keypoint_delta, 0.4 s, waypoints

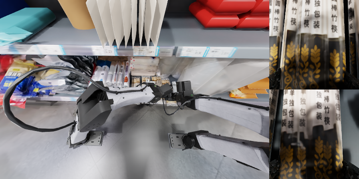R 279 546 263, 0 84 54, 100 0 0, 68. L 93 521 261, -3 84 54, 100 5 -1, 68. Camera 740, 0 87 50, 100 0 0

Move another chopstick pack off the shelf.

R499442497543496506461496506 L478442447464493507544499505
